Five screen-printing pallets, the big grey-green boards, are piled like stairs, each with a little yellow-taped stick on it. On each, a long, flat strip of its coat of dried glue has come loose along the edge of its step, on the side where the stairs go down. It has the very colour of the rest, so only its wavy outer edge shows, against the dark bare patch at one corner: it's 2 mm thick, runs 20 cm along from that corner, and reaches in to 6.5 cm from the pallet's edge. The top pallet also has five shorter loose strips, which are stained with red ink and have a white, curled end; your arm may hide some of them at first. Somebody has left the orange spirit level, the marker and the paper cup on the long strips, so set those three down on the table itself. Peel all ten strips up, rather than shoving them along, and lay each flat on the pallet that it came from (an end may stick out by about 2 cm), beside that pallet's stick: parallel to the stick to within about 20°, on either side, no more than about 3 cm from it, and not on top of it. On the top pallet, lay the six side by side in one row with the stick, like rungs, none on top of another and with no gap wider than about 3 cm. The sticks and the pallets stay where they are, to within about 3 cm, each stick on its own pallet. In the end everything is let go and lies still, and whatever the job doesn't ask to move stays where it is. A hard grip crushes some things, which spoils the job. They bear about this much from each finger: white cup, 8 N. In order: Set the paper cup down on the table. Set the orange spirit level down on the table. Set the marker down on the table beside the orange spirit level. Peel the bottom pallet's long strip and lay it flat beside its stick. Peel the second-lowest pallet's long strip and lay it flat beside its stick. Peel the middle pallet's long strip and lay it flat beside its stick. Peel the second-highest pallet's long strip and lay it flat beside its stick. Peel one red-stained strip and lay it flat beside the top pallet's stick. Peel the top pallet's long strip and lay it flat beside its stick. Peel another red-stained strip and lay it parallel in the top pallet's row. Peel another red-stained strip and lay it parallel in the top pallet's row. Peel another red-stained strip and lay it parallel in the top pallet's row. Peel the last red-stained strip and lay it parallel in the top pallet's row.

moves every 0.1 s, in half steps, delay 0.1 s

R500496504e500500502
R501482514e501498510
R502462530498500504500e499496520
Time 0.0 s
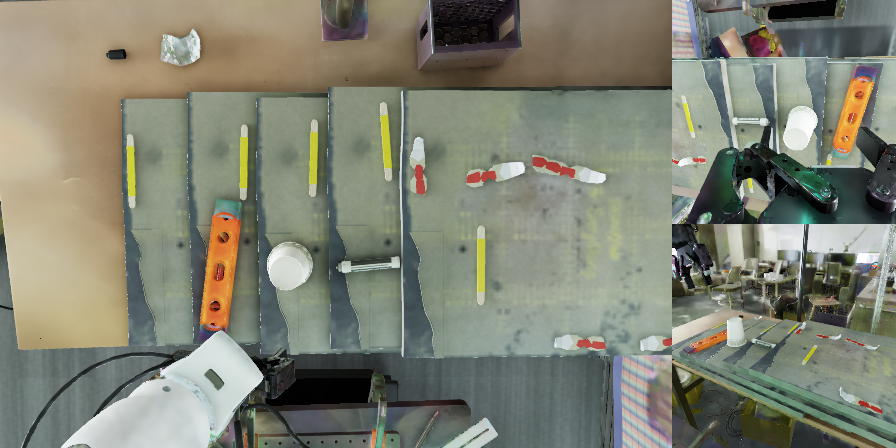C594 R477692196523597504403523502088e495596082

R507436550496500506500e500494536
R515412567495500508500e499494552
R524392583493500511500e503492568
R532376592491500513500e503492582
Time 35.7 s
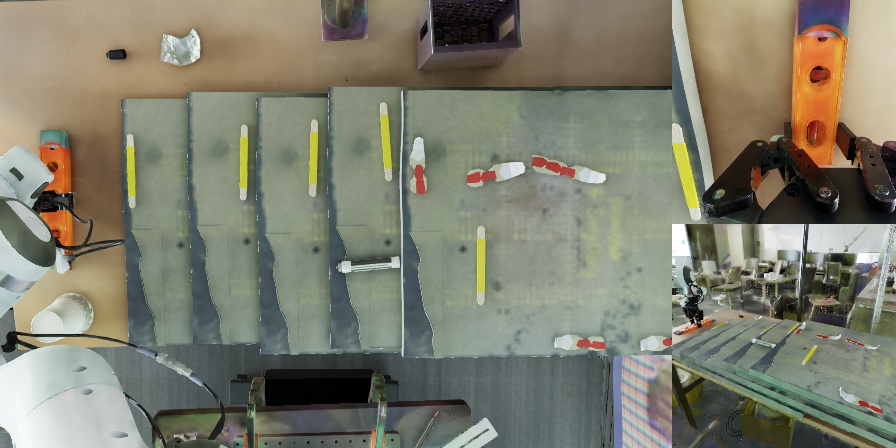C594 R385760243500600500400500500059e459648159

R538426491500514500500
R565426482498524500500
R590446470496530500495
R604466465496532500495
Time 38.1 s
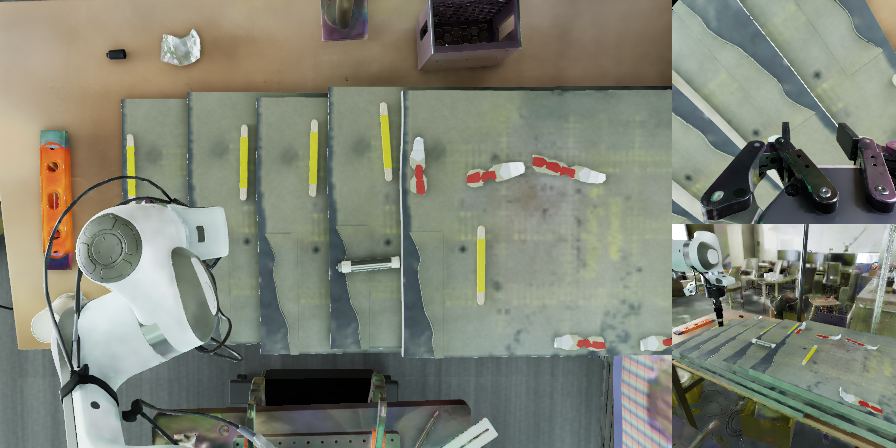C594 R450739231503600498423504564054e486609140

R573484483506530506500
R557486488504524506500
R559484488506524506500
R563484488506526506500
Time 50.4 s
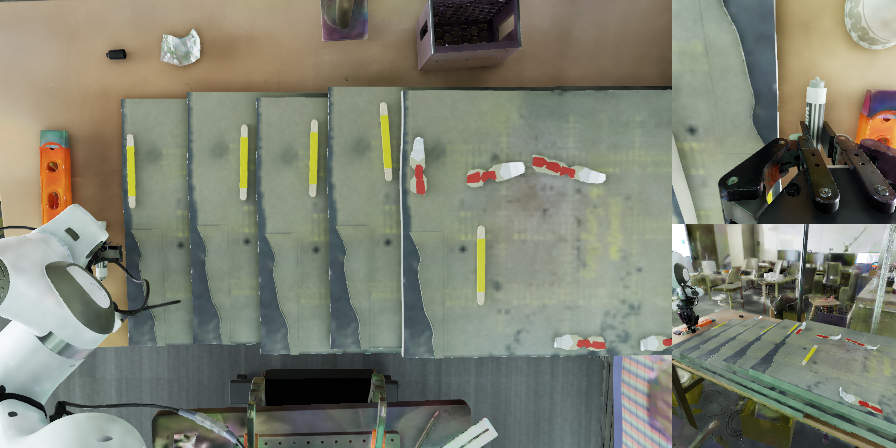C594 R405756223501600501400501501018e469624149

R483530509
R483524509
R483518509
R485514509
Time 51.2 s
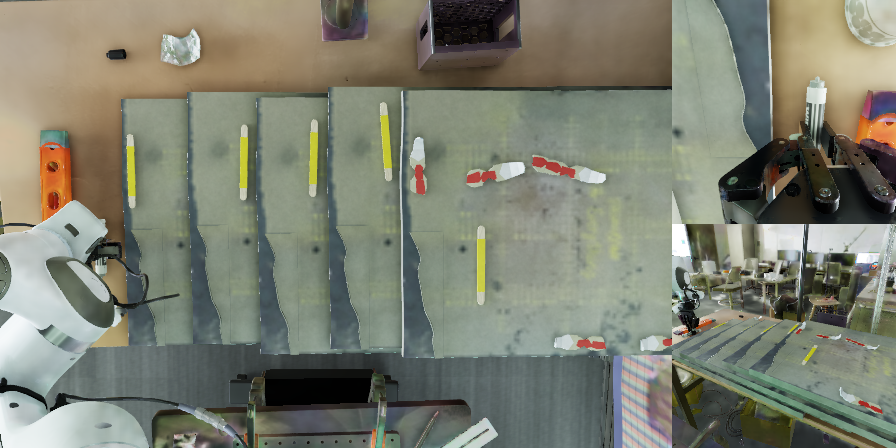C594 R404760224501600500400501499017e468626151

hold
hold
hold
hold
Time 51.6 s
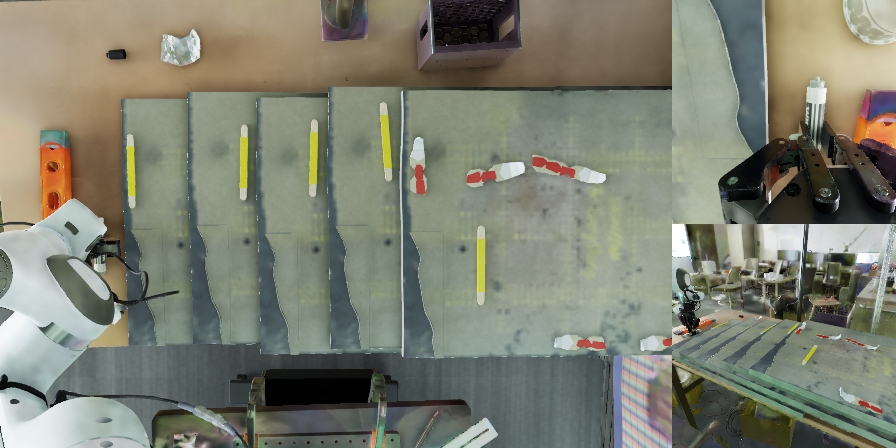C594 R403761224500600500400500498017e468627152

hold
hold
hold
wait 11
R502498498500500500517
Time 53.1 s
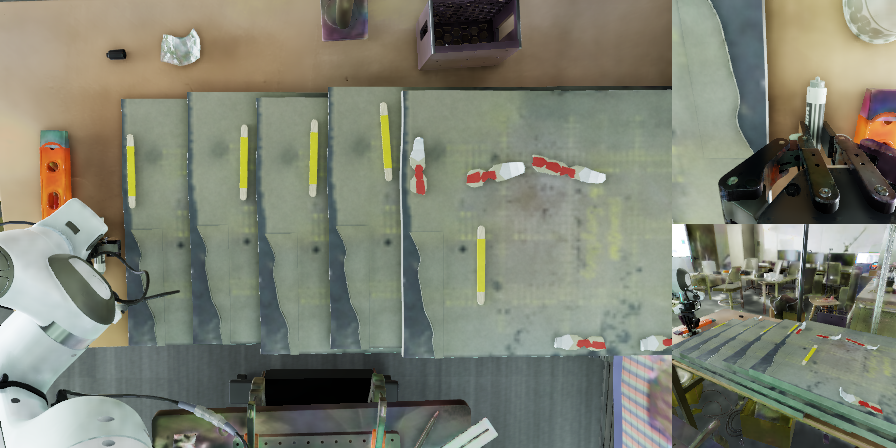C594 R403761224500600500400500499017e468627152

R502496498500500500517
R504466498500500500517
R508438495500500500508
R533426480500500498526
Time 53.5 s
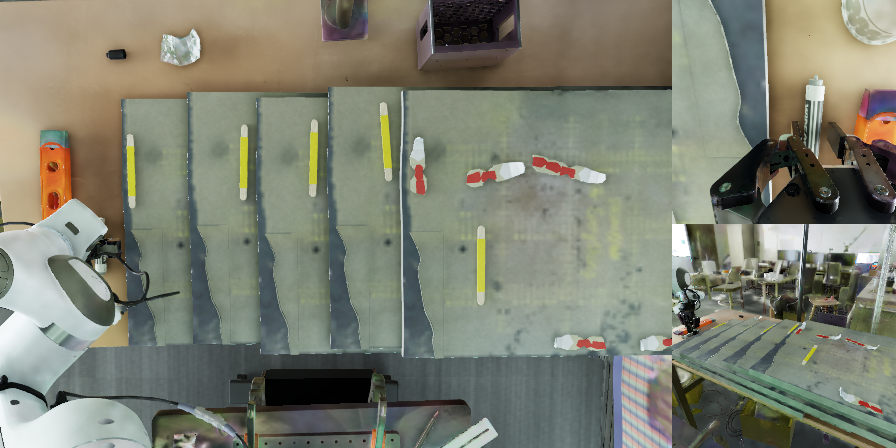C594 R403759224499600500400499499034e469626151

R560424462500500498526
R581444447498500498525
R594462436498498498516
R594476436498498498506
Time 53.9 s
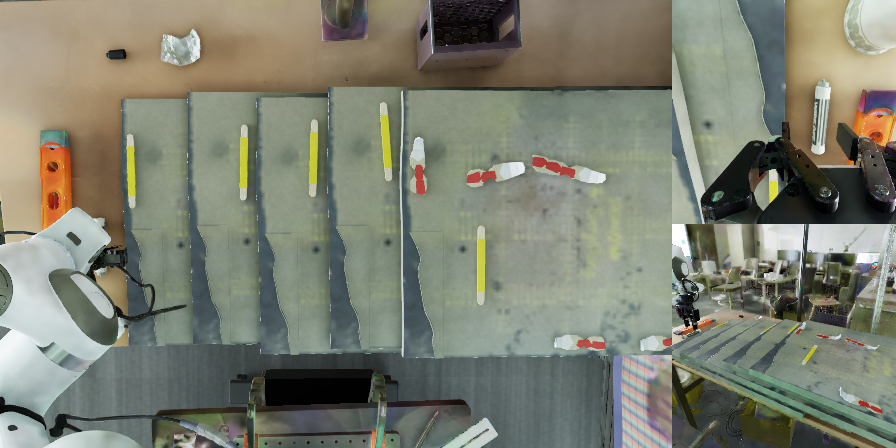C594 R409749221500600501400500499057e473618145

R584496442
R569508449
R551514460
R530524476
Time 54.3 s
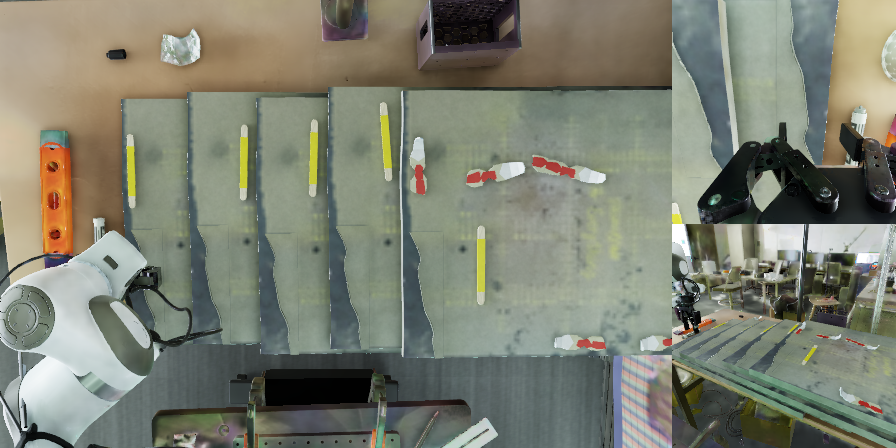C594 R422749213501600499400501499060e479611139

R515526489
R504528498
R498526504
R497526510
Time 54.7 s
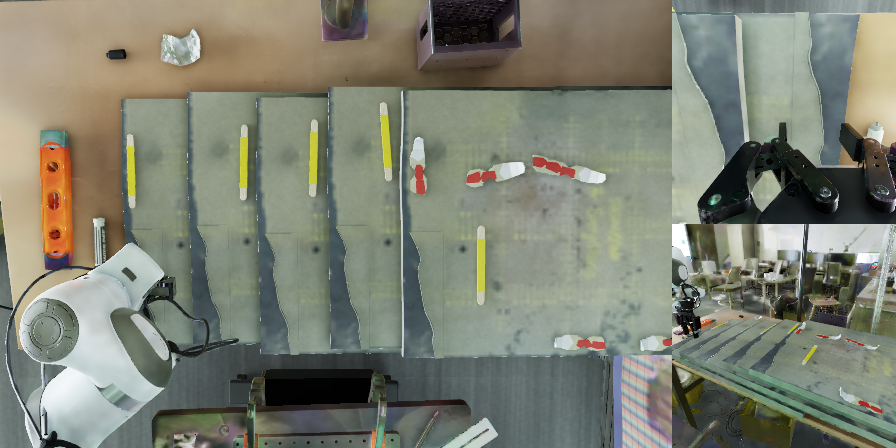C594 R426752209501600499400501499060e480610139

R495528512
R495530514
R497532516
R497528516
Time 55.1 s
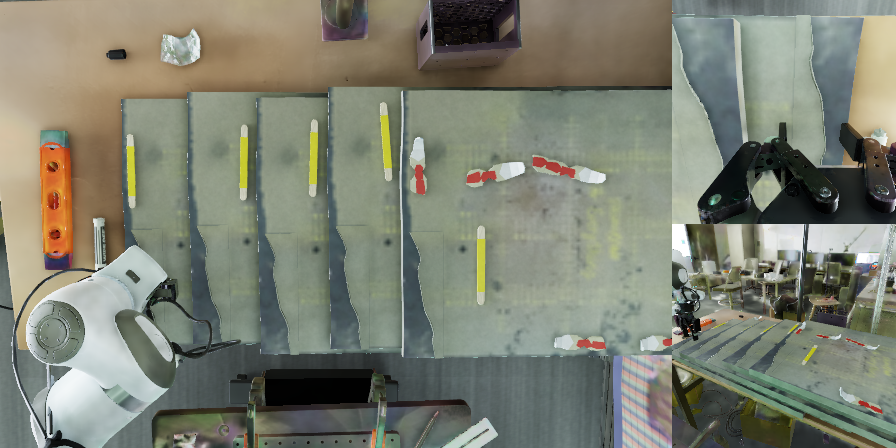C594 R426754208500600499400500499060e480611139

R497522518
R495516518
R495512518
R495510518
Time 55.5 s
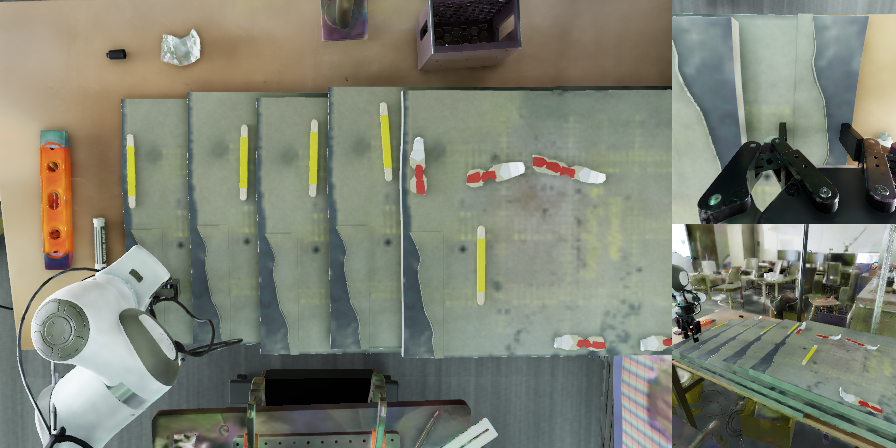C594 R426756208500600499400500499060e479612140

R495510518
R495510516
R495508514
R495506512
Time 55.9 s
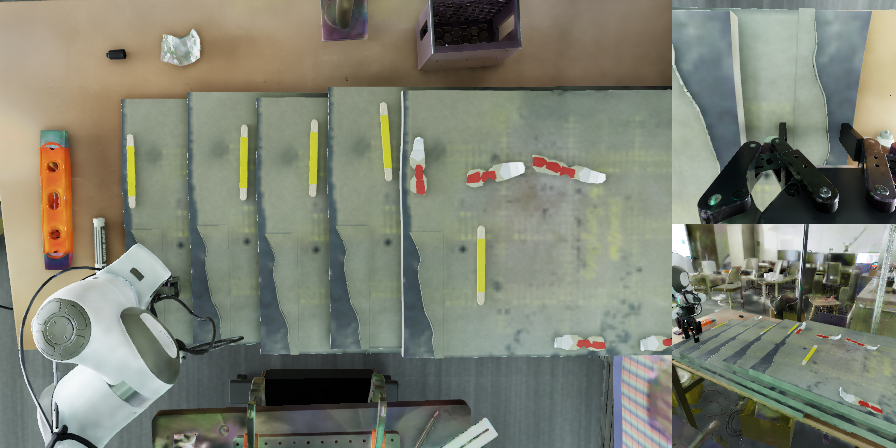C594 R426757209500600500400500498060e479612141

R497502508
R498500504
hold
hold
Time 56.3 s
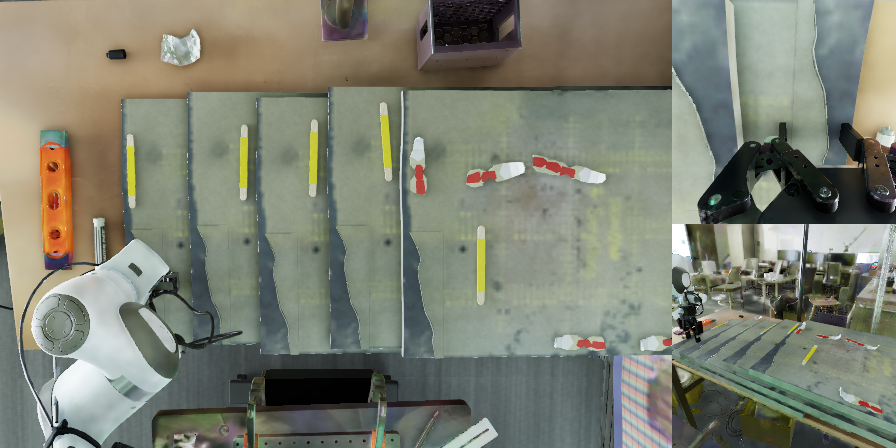C594 R425757210500600500400500498060e479613142

hold
hold
R500498498500502500460
R500498498500502500460
R502500496500502498460
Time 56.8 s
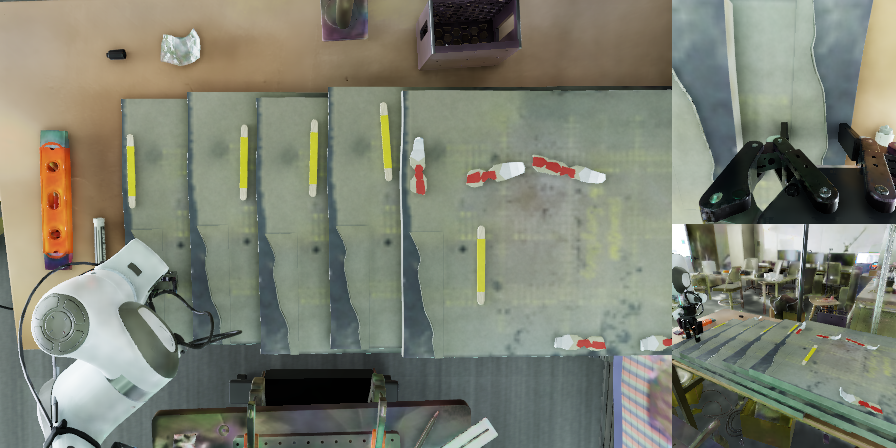C594 R425757211500600501400500498052e479613142

R506504494498502498460
R501500490498500500461
R501500490498500500461
R501468490498500500461
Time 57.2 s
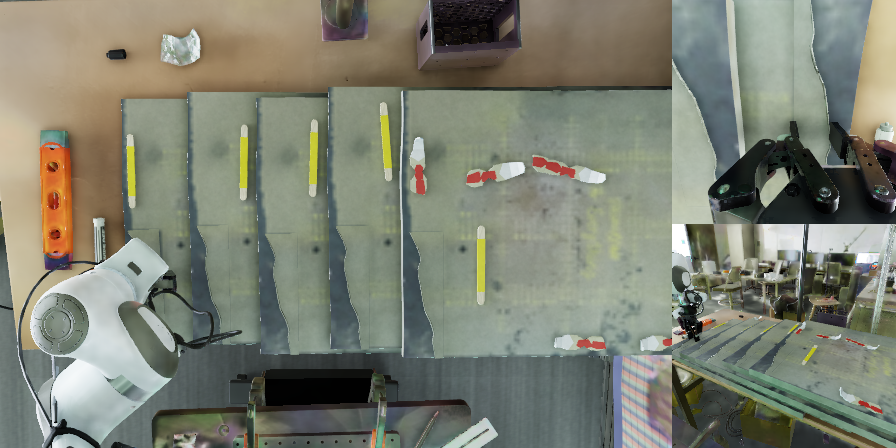C594 R425756211500600501400500498038e479612141

R501438490
R499400490
R499368490
R501388484
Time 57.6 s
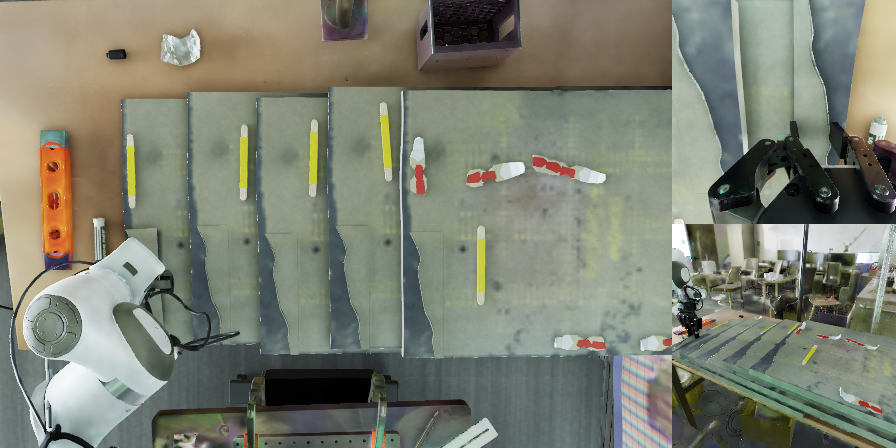C594 R425751212500600501400500499038e480611139

R503422482
R507462480
R507488478494498500490
R507498478494498500490
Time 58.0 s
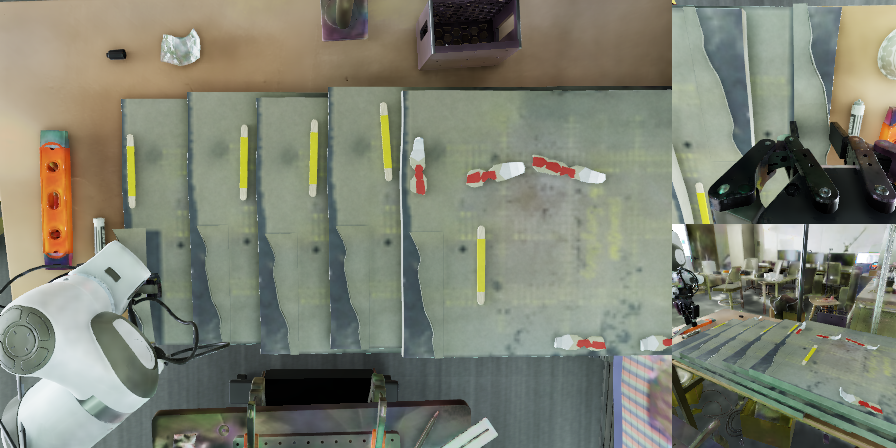C594 R425739213501600503400501499039e482606133

R505498478494498500490
R503494482
R503492488
R504490494
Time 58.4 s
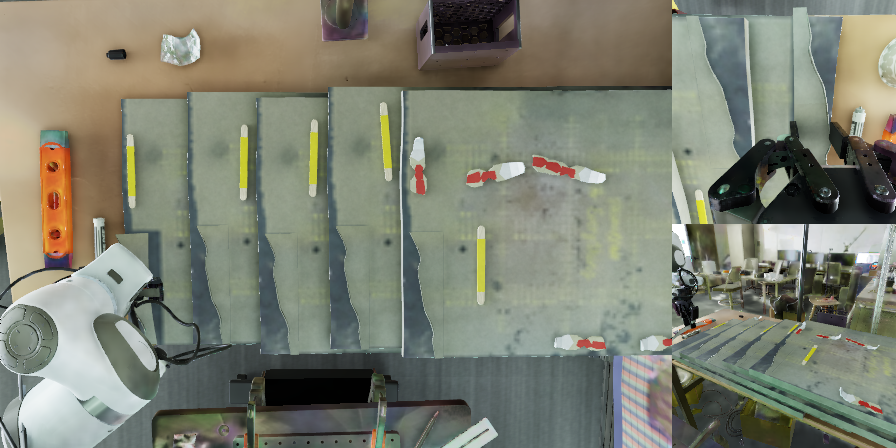C594 R425740210500600500400500499039e483606133

R504492498
R502494498
hold
hold
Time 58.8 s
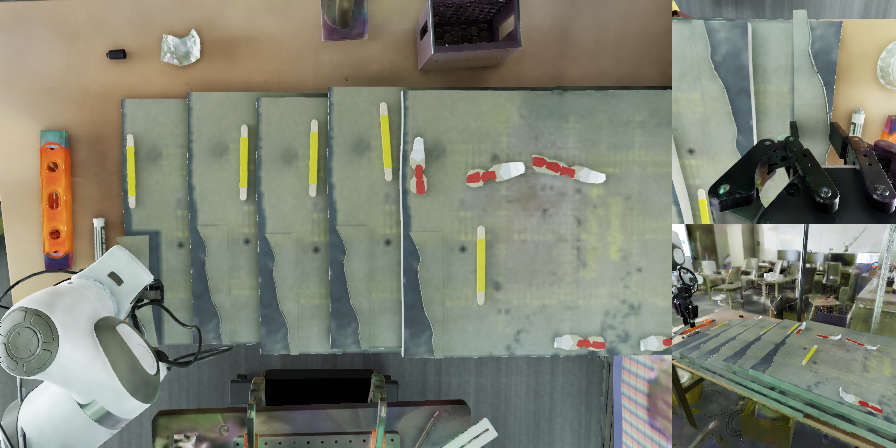C594 R426739210500600500400500498039e483605132

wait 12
R500504532500504502490
R502506562500506502490
R502506566500506502490
R504510584498508500490
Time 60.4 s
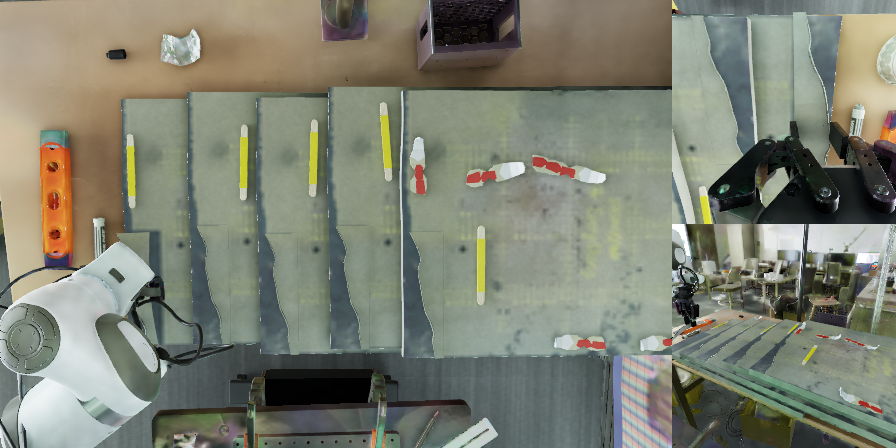C594 R426738213500600501400500500038e483606133

R502514592498508500490
R501514604498508498490
R500514586
R500516590498504498490
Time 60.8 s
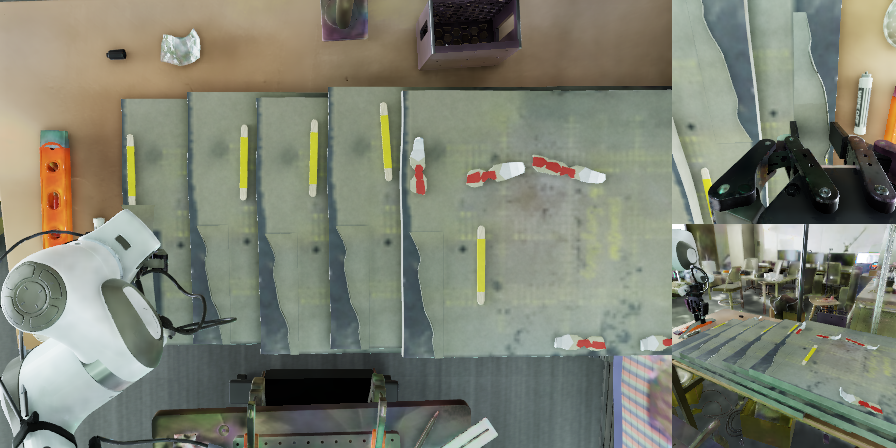C594 R427738224499600501400499505038e483609139

R500516594498504498490
R501514606498506498490
R502514590
R502516594500504498490
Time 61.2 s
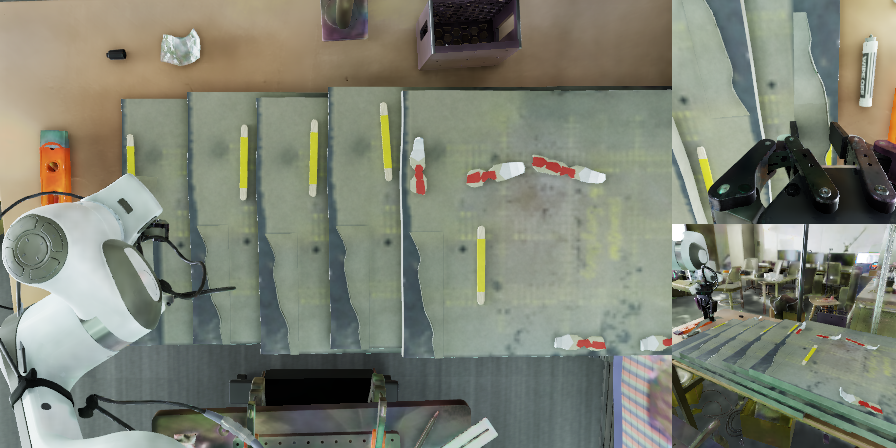C594 R428739237499600500400499509038e481616146

R502520596500506498490
R503520604500506498490
R503540602498506498490
R502556590498506498490
